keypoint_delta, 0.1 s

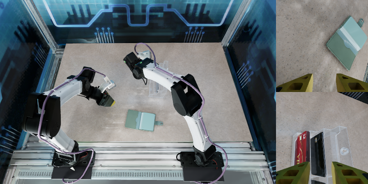R 78 807 632, 44 62 65, 87 -48 -13, 25. L -142 841 442, 69 73 -1, 48 -46 -75, 29. Camera 933, -1 86 51, 100 1 0

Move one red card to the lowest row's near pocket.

R497529519497513489504506493 L500500500498502503502498497
